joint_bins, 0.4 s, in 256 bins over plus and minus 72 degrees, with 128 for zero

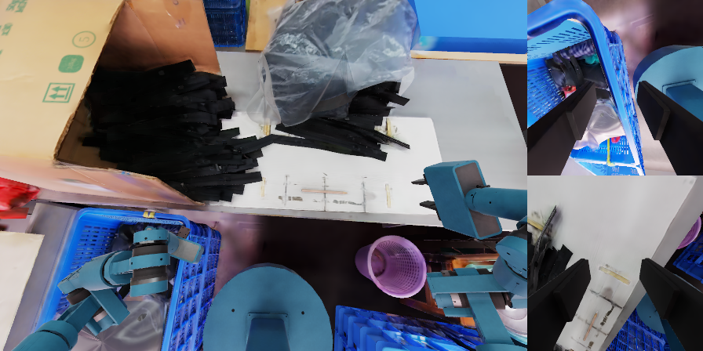R joints 152 -82 58 100 33 -133 -67, 513 -376 84, 31 -5 -95, -90 -35 -27, 51. L joints -119 -84 152 -118 -38 133 -63, 355 270 -68, -9 17 -98, -29 -95 -13, 42. Camera 376 11 633, 30 3 -95, 3 -100 -2

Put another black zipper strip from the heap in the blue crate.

128 128 128 128 128 128 128 175 123 108 140 135 137 125 157 150
